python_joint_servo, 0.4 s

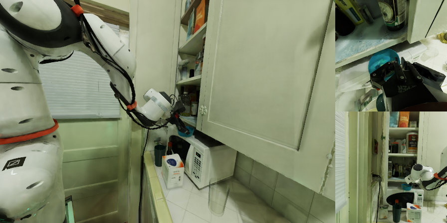R joints -4 -9 0 -135 -73 159 -71, 613 -56 310, 66 -39 -65, -67 -70 -26, 19. Camera 54 -409 515, 71 69 -13, 70 -71 7
arm.servo_j([-0.067, -0.158, -0.006, -2.363, -1.270, 2.779, -1.242])
arm.gripper.move(0.019)

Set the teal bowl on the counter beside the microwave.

arm.servo_j([-0.062, -0.158, -0.009, -2.363, -1.270, 2.779, -1.242])
arm.gripper.move(0.000)
